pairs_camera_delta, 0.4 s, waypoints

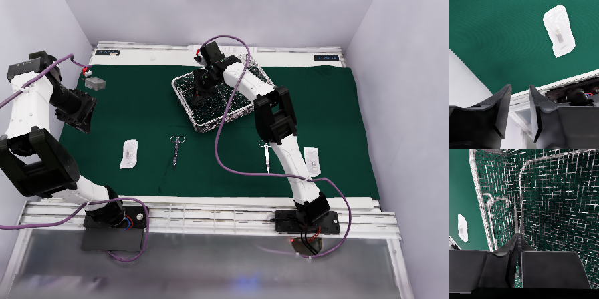R -118 -188 1011, -63 19 75, 76 -4 65, 0. L -442 -68 828, 8 29 95, 91 37 -19, 28. Camera 869, 0 -45 -89

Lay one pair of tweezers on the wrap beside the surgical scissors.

R: position x=+3 y=+2 z=+0 rotation rx=-0.6 ry=+0.4 rz=-0.1 | L: position x=+0 y=+0 z=+0 rotation rx=+0.1 ry=+0.0 rz=+0.0 grip=+1
